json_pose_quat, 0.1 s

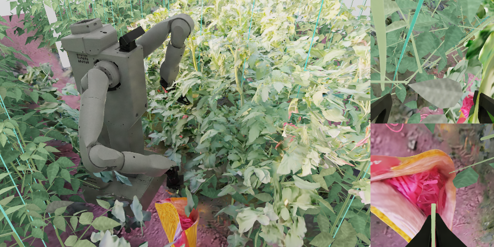R 459 -216 444, 16 19 -97, 93 31 21, 5. L 367 233 781, 78 -4 -62, 26 -89 38, 89. Camera 882 -1287 1715, -28 78 -56, 94 33 0
{"right": {"position": [0.459, -0.216, 0.444], "rotation": [0.009, 0.575, 0.808, 0.127], "gripper": 0.005}, "left": {"position": [0.367, 0.233, 0.781], "rotation": [0.120, 0.877, 0.203, 0.419], "gripper": 0.089}}

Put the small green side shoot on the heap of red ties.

{"right": {"position": [0.467, -0.213, 0.410], "rotation": [0.007, 0.605, 0.787, 0.122], "gripper": 0.002}}
